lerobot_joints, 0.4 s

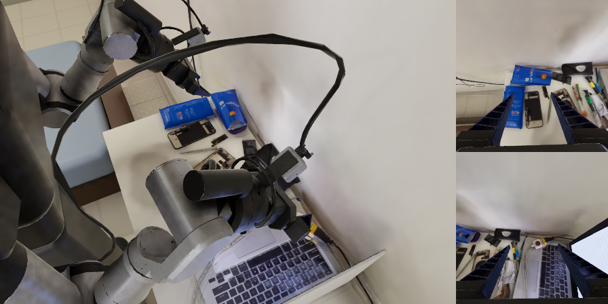R joints -11 -7 -7 -137 -14 88 -92, 438 -220 224, 79 12 -60, 13 -99 -3, 103. L joints -15 8 -3 -133 3 98 79, 421 193 188, 66 -4 -75, -3 -100 2, 79. Camera 200 -414 761, 26 52 -81, 90 -44 0
{"right_j1.pos": -11.1, "right_j2.pos": -6.9, "right_j3.pos": -6.9, "right_j4.pos": -137.2, "right_j5.pos": -14.4, "right_j6.pos": 88.0, "right_j7.pos": -91.7, "right_grip.pos": 100, "left_j1.pos": -15.0, "left_j2.pos": 8.2, "left_j3.pos": -2.7, "left_j4.pos": -133.0, "left_j5.pos": 2.9, "left_j6.pos": 97.9, "left_j7.pos": 79.4, "left_grip.pos": 77}

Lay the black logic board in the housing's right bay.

{"right_j1.pos": -11.1, "right_j2.pos": -6.9, "right_j3.pos": -6.9, "right_j4.pos": -137.2, "right_j5.pos": -14.4, "right_j6.pos": 88.0, "right_j7.pos": -91.7, "right_grip.pos": 100, "left_j1.pos": -25.1, "left_j2.pos": 3.5, "left_j3.pos": -8.9, "left_j4.pos": -118.3, "left_j5.pos": -3.3, "left_j6.pos": 109.3, "left_j7.pos": 68.2, "left_grip.pos": 37}
